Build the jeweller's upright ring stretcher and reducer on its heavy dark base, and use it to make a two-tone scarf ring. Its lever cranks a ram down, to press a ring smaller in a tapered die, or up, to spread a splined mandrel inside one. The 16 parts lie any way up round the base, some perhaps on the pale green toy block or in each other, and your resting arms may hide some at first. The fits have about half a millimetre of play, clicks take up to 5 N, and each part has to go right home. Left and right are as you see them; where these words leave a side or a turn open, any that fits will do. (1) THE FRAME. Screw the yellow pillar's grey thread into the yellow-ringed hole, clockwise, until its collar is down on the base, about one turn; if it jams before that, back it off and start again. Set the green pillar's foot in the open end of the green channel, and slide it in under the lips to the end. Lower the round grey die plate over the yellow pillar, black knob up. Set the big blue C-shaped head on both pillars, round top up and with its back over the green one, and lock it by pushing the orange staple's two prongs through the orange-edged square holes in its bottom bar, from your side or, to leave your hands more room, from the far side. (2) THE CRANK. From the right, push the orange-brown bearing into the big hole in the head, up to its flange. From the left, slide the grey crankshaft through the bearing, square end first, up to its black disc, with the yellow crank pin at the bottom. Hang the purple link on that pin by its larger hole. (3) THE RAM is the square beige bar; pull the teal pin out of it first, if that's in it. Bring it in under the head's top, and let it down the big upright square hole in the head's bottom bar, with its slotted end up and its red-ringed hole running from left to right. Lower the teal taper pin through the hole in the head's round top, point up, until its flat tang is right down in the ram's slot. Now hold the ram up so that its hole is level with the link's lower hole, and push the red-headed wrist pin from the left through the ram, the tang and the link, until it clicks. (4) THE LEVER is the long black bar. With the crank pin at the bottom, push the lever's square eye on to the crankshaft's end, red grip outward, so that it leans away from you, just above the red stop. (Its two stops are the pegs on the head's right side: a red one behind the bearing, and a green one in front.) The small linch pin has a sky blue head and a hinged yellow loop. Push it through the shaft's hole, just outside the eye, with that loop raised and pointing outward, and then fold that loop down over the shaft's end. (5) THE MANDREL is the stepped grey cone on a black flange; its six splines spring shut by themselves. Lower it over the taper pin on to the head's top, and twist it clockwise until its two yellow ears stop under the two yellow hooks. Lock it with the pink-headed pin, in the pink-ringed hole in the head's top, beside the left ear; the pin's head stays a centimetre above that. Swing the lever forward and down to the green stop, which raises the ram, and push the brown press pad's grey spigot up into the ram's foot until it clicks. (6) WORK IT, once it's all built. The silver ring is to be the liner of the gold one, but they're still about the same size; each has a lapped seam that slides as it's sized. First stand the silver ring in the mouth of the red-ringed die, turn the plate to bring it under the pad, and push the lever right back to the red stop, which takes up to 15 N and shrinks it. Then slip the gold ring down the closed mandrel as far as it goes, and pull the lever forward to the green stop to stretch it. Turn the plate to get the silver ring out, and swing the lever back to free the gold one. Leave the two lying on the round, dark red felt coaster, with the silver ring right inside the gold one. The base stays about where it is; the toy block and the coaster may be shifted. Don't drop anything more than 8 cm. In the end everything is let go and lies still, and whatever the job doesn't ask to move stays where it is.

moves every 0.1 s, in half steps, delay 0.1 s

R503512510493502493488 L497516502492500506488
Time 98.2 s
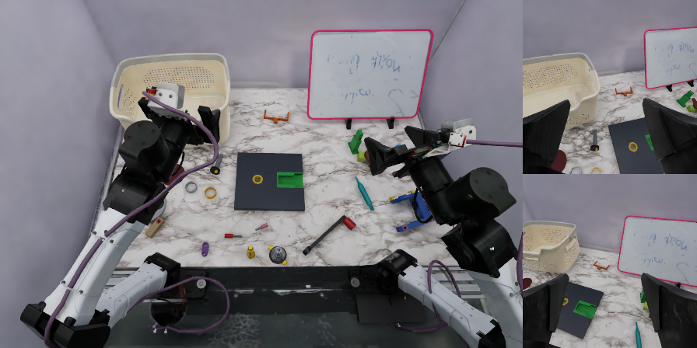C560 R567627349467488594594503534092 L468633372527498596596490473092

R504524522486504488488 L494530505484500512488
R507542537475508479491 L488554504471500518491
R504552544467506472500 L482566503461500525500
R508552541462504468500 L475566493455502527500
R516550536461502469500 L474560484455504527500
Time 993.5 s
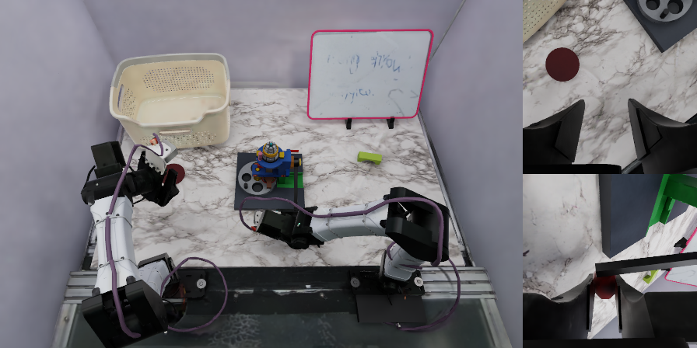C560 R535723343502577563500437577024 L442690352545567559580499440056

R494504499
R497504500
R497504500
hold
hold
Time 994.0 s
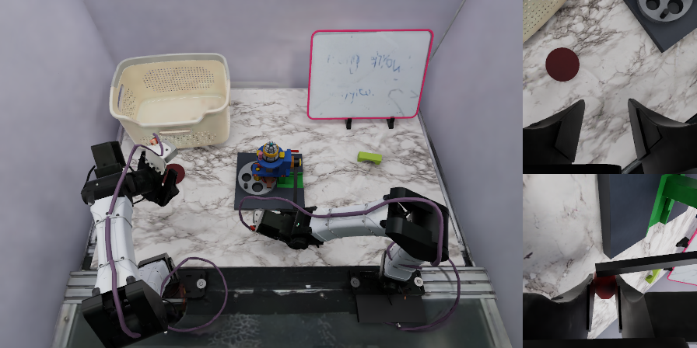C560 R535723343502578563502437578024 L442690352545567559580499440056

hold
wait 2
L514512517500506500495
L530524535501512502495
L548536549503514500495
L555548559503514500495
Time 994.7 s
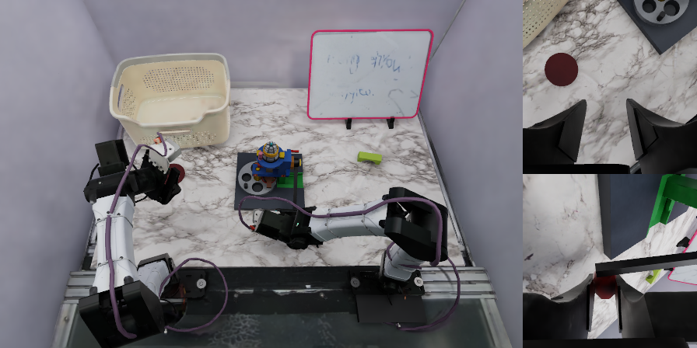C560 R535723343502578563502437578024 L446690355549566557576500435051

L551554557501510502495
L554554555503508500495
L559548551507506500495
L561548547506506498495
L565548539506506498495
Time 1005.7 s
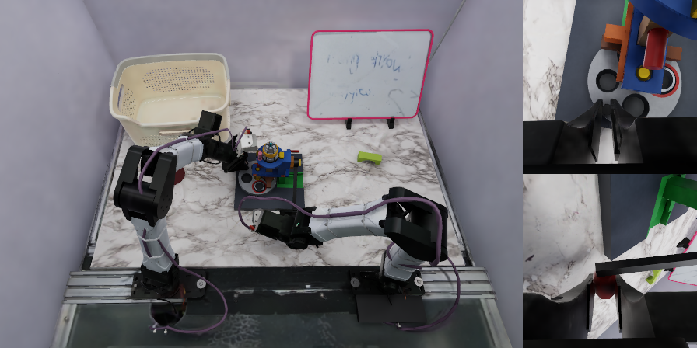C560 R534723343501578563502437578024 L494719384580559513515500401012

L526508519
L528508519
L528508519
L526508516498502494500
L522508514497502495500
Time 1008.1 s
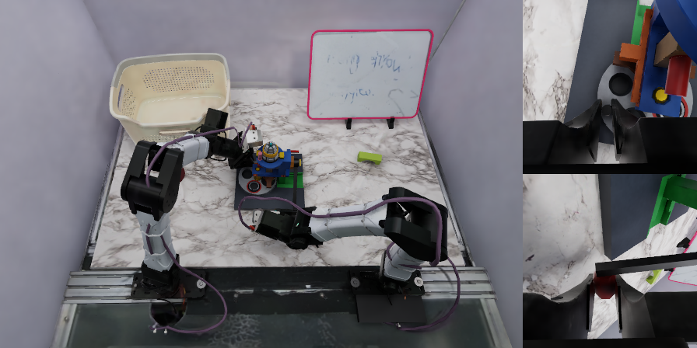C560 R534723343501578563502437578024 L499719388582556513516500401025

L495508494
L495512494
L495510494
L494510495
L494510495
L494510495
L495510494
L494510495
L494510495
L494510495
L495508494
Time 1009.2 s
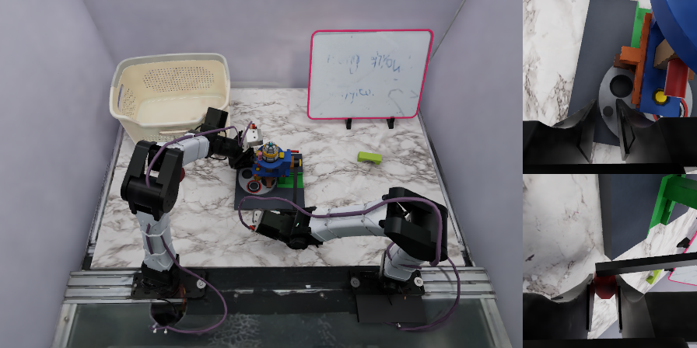C560 R534723343501578563502437578024 L499719388581557513516500401026

L497508495
L497506495
hold
hold
hold
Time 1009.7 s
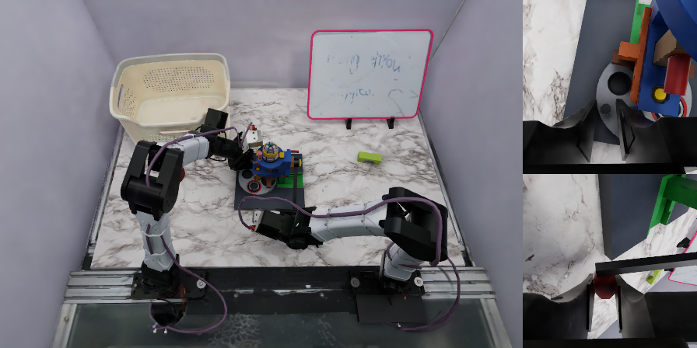C560 R534723343501578563502437578024 L499720387581558513516499401026

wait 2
R500466486
R499432471
R497396465
R494374465
R500366480
R503366493
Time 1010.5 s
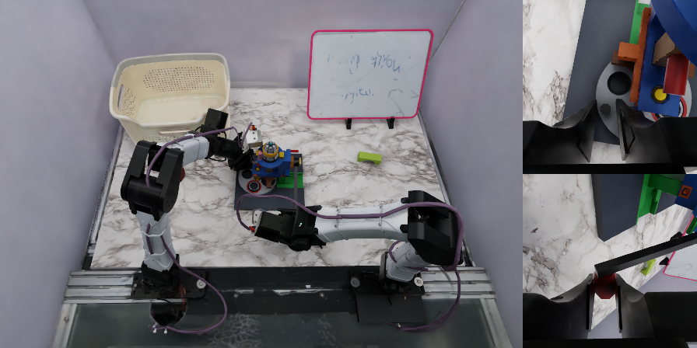C560 R534709338501578562502438578024 L499720387581558513516499401026

R504366509
R505364521
R505366538
R506368553
R508376566
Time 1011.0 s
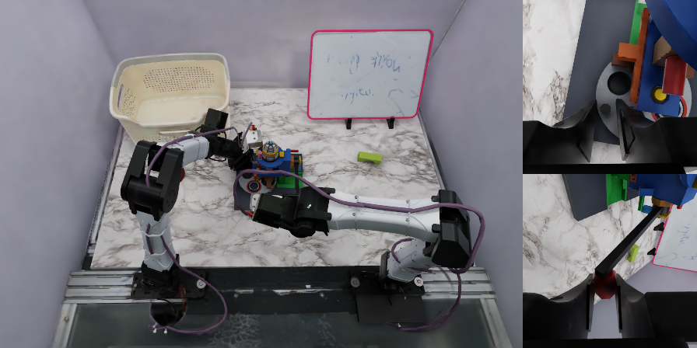C560 R534687341502579562504438579024 L499720387581558513516499401026

R507384579506496498490
R505398590505496497490
R503414596503494493490
R500434596501492492490
R500446596500492493490
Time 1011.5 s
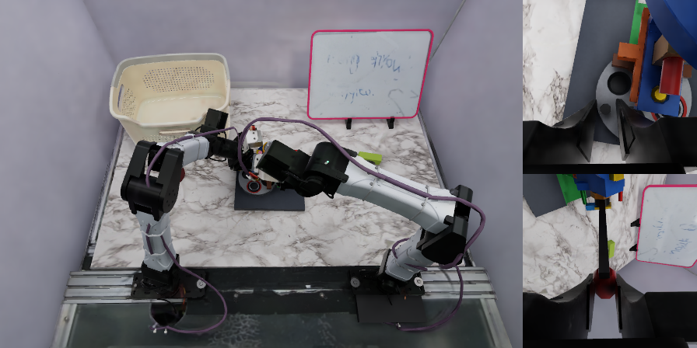C560 R535668357501577563506437577024 L499720387581558513516499401026

R499462577500492493490
R498472580500492493490
R496478584499490496490
R497482578499492496490
R496490587499492496490
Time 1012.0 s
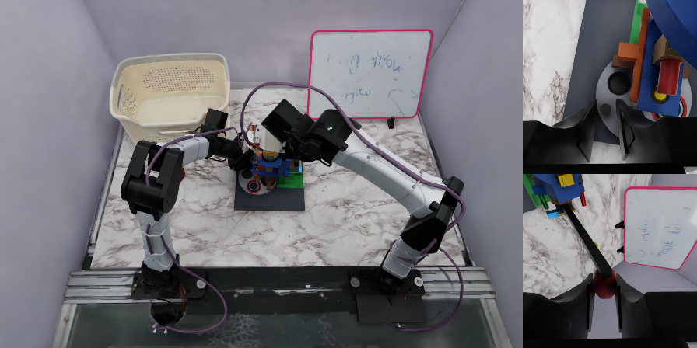C560 R536663372502577563506437577024 L499720387581558513516499401026

R494496591501492494490
R492500582500492497490
R493510586500492497490
R493516586500490497490
R492518577500490497490
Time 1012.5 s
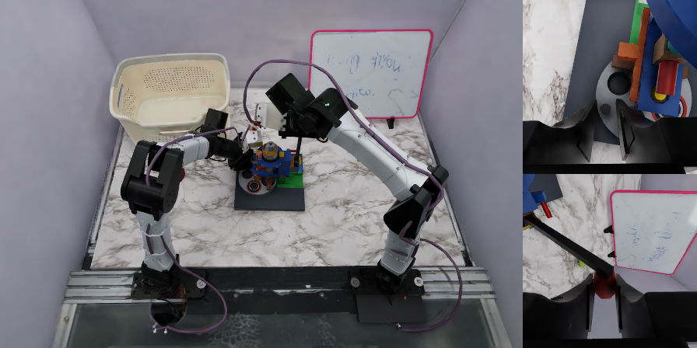C560 R537664387503577564506436577024 L499720387581558513516499401026

R490522576500490497490
R490526569499490498490
R488526563499490498490
R489526557499492498490
R489524547499492498490
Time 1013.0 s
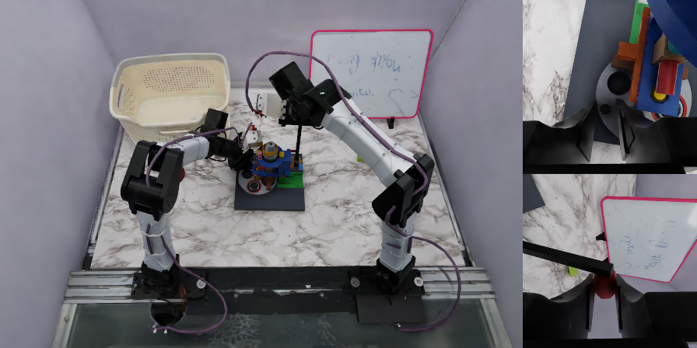C560 R537670399504577564505436577024 L499720387581558513516499401026

R489514533500490500490
R487512527500490500490
R487510524500490500490
R489514525500492500490
R490516527502494499490
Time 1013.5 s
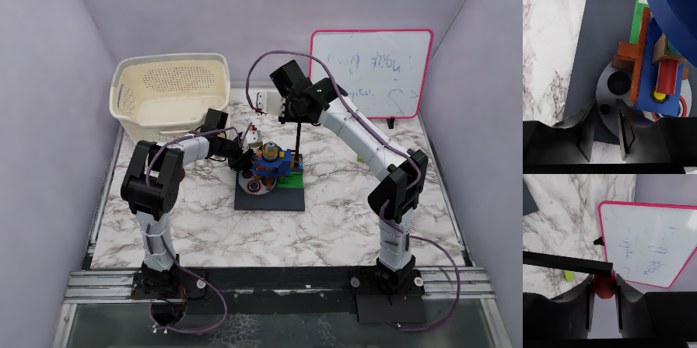C560 R537672403503577563504437577024 L499720387581558513516499401026

R490516527502494499490
R490516527502494499490
R491516526
R491512521
R491508519
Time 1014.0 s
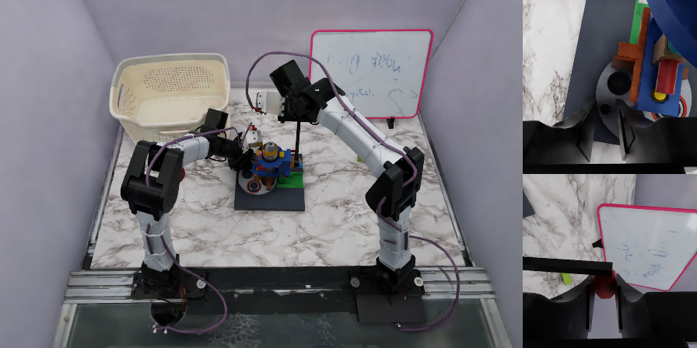C560 R537675405503577563503437577024 L499720387581558513516499401026

R491506514
R491506514
R491506514
R491506514
R492504513
R494502509
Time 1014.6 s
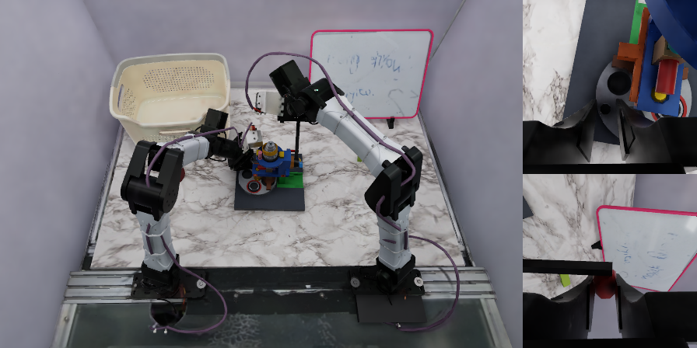C560 R537675406503577564502436577024 L499720387581558513516499401026

R496500505
hold
hold
R497498500500500503519
R498498501500500503519
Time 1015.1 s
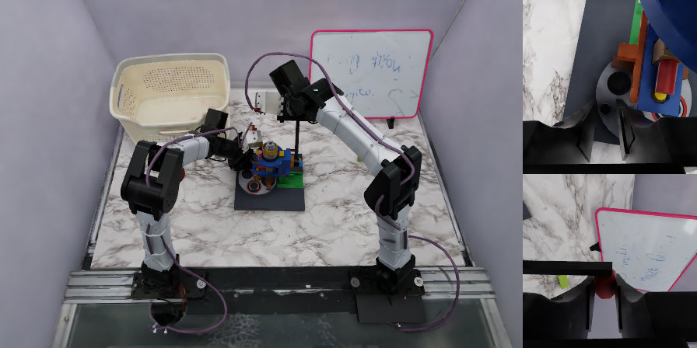C560 R536676407502577564501436577024 L499720387581558513516499401026

R498498501500500503518
R500494500
R503488500
R504488499
R503488500
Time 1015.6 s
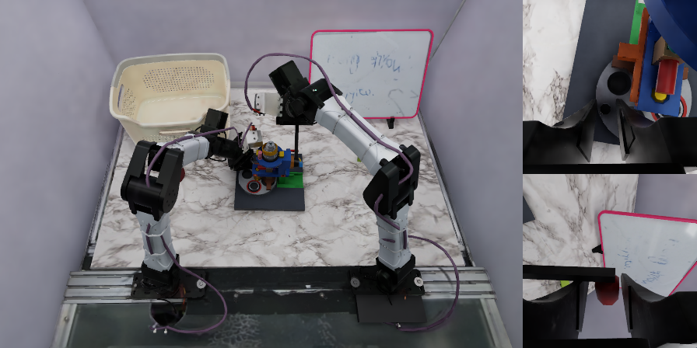C560 R536677407501578563501437578041 L499720387581558513516499401026

R503488500
R503488500
R502488499
R502490499
R502490499
R502490499
R502490499
R502490499
R502492499
R502494499
R502494499
R502494499
R502494499
R502496499
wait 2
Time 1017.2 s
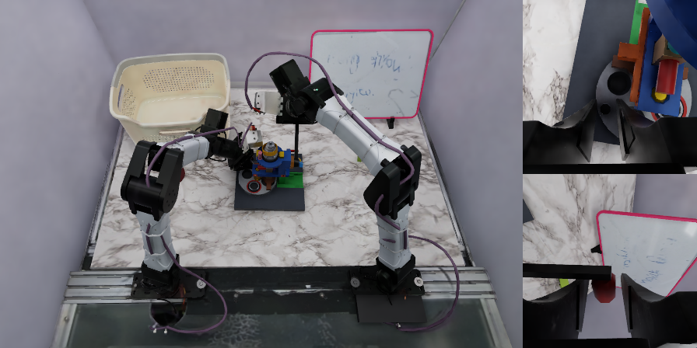C560 R536676407500578563502437578041 L499720387581558513516499401026

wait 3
R500496493 L503500500
R498488487
R498480480
R498474477
R500470476
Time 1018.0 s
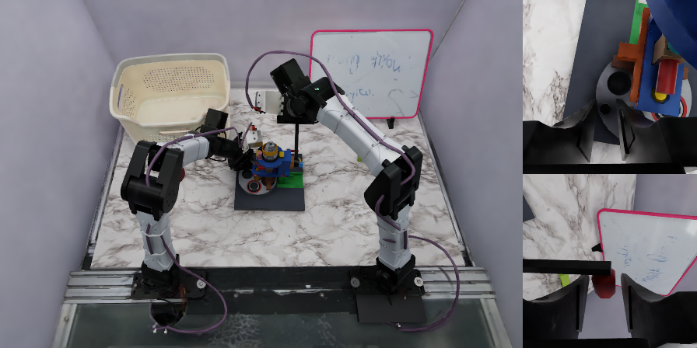C560 R536674406501578563503437578041 L499720387581558513516499401026

R497470472502500496500
R495474472
R495476472
R501476470
R505474469499500498500
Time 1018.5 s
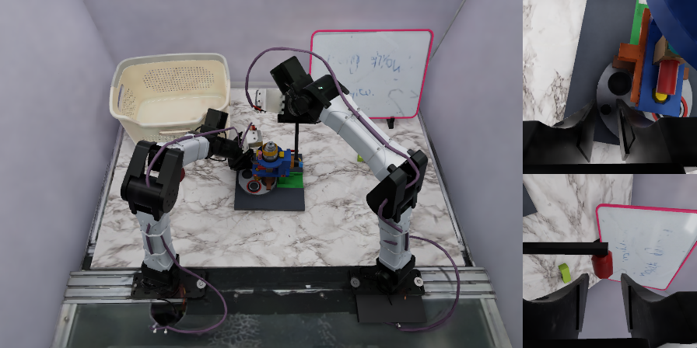C560 R536669402501577563503437577041 L499720388581557513516499401026

R510470466 L483476500
R509468464497500500500 L466452497500496500500
R532482469493506507500 L462438495
R556500472486510515500 L460422496
R579518476481512521500 L464418498506498498500
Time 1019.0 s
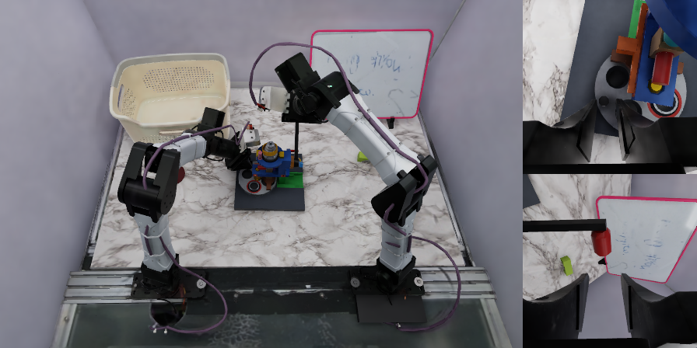C560 R540662397499577564507437577041 L495717386580558513518498402026

R568528481482510516500 L477436499
R558540478480508520500 L487436489511494495500
R546552472478506524500 L495434479517486493500
R548560468475506527500 L496430471520480490500
R559554465479510532500 L498438477519478492500
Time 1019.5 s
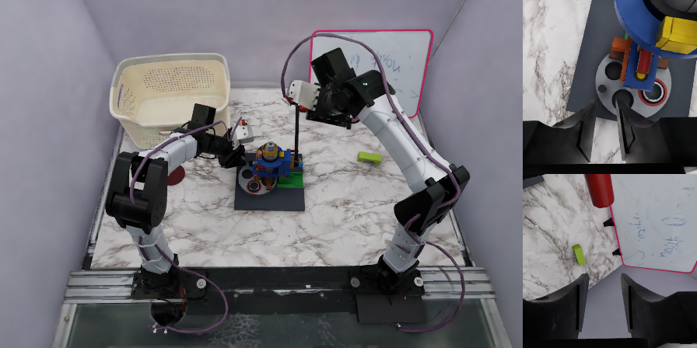C560 R557665392497583556522446581041 L492708382581555519522501402026

R555546463482512537500 L498450494517478493500
R542546462484508536500 L498468501513480493500
R536548457486508539500 L496476498511478495500
R532554455486508542500 L495474496513478493500
R525556455485506538500 L496468498513480493500
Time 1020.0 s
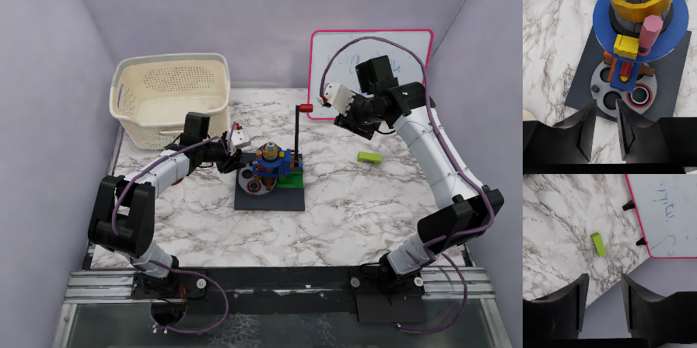C560 R573670383487585551542458580041 L492703378581550530531506405026

R519552452488508541500 L494464499516480491500
R514554451490508544500 L494464499515480490500
R509556454489506540500 L493472497513482491500
R508554450491508543500 L495468496512480489500
R500554448494506546500 L495466496513480488500
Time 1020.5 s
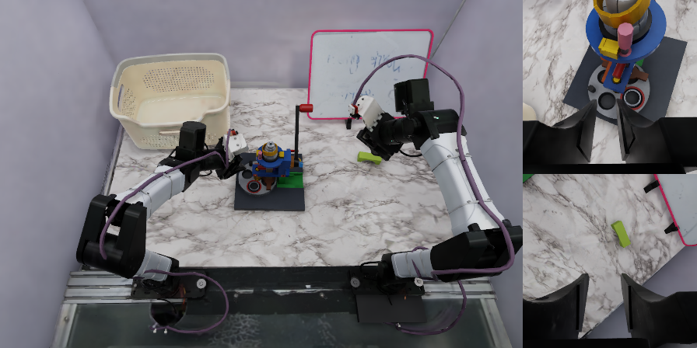C560 R582675372477583551559470575041 L492698374582543538538510408026

R495554455493504542500 L494470499512480489500
R493556449494506543500 L495470496513480488500
R485556449499506547500 L493470497512478486500
R483556456498504541500 L493478497509480489500
R481556452498506546500 L493474497511480487500
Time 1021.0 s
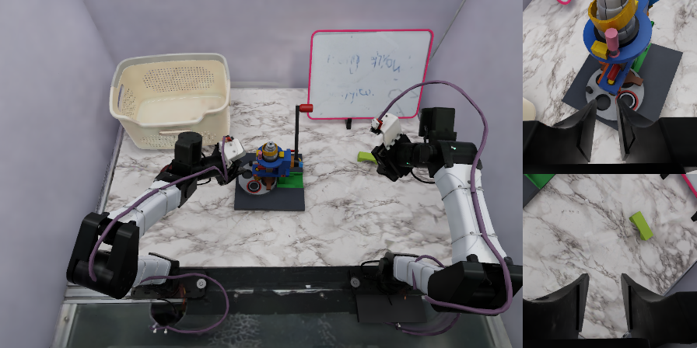C560 R587684359466577554572485568041 L491696369582536545545511411026

R475554454503506549500 L493470497511478485500
R473554463501502543500 L493476500511480487500
R474536477499498533500 L497486502505478489500
R470514502501490522500 L499496508500474493500
R471512508497488517500 L501510504494470492500
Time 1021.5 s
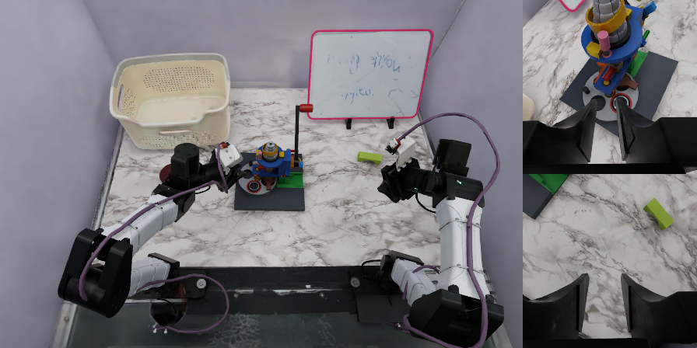C560 R586688353459568561579493561041 L492695367580530552551509415026

R477520506495490513500 L498516504493468493500
R481522504494490512500 L496516508492466496500
R482520503495492511500 L495516513492466499500
R486514498496492508500 L496520515490466500500
R492504499500494503500 L493524515488466501500
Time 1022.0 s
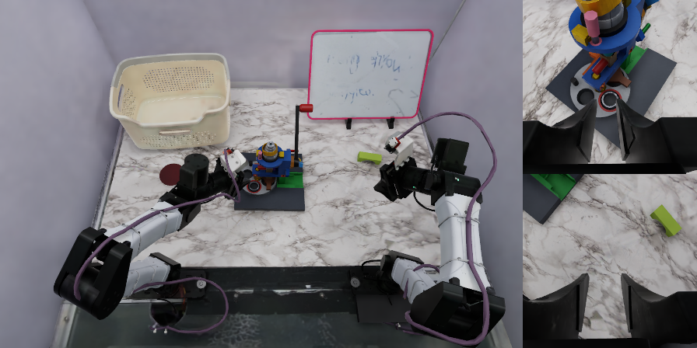C560 R584690354453567557577499564041 L494700364574534557560502420026

R494500499 L493540510486462505500
L492550506483460507500
L491552504484460509500
L487534512490466507500
L482526513494466505500
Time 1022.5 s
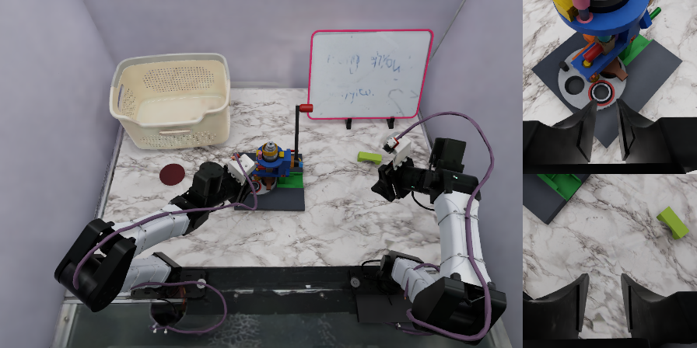C560 R583691354451566556576501565041 L496709361565544563570498429026

L481524511496468505500
L483526507496470505500
L485524506496474505500
L484518509499476506500
L485514510499476506500
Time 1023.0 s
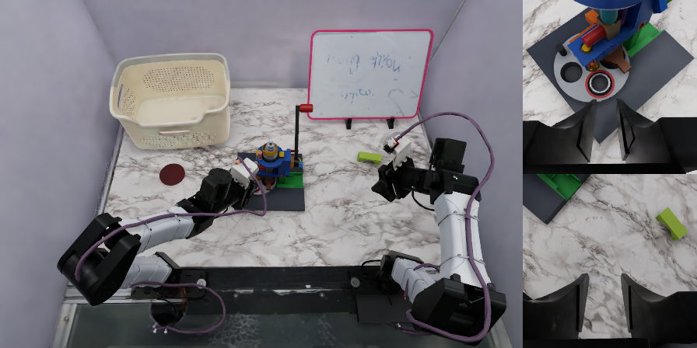C560 R583690354451566557575500566041 L496713360557548567577497436026

L486516508499476506500
L486516508498478504500
L484510509500480503500
L484508512500484503500
L485504510502486503500
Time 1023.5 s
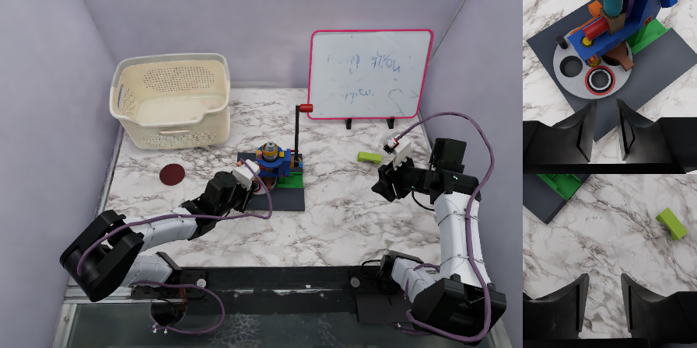C560 R583690354451566557575500566041 L496715360552550569580497441026

L485504510502488503500
L487504509502488503500
L487504509501490502500
L489502508501490502500
L492502506501494502500
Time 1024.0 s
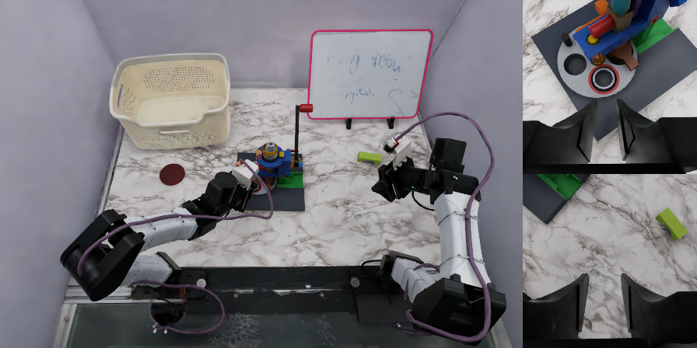C560 R583690354451566557575500566042 L494716360549551571582499443026

L496498505
hold
hold
hold
hold
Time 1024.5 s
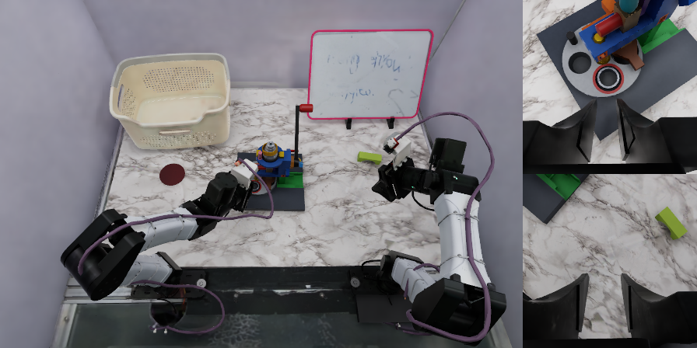C560 R583691354451567557576500565042 L493716361548551572584499445026

L503498500
L503498500
L503498500
L504498499
L503498500
L507502510500500500525
L511506519499500498525
L516508526499500498518
L522500531
L528486539505500494500
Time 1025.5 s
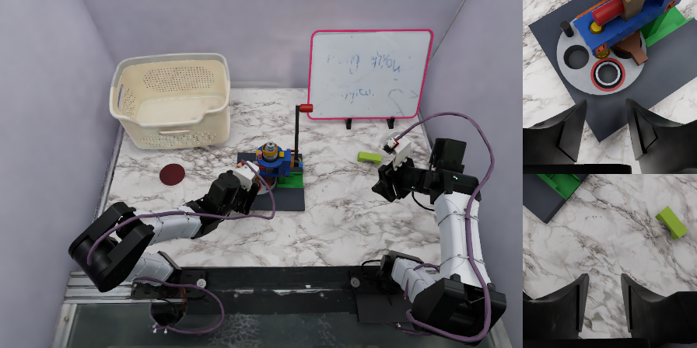C560 R583691354451567557576500565042 L494721361546555570584500445051

L531476547509500491500
L526472540509500491500
L524474537509500491500
L526476536507502493500
L529478541507502493500
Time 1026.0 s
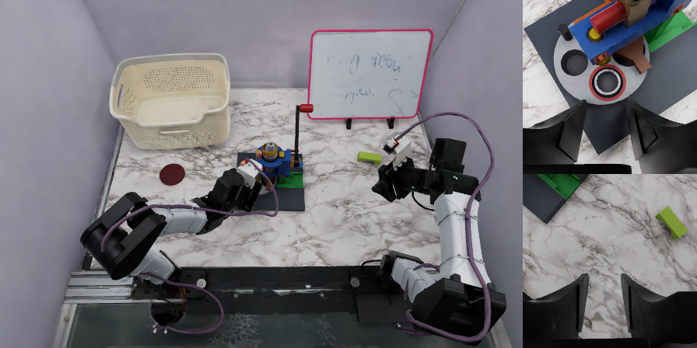C560 R583691354451567557576500565042 L495722364545555571584501446051

L531478539506504491500
L534478534506506488500
L536480533508506487500
L536484533508506487500
L534488534508506487500
L534488534508506487500
L536488533508506487500
L536488533508506487500
L534488534508506487500
L536488533508506487500
L536488533508506487500
L536488533508506487500
L536488533508506487500
L534488534508506487500
L536488533508506487500
L536488533508506487500
L536488533508506487500
L534488534508506487500
L500500500500500500500
hold
L499500498
L499496498
L499496498498500501495
L499496498498500501495
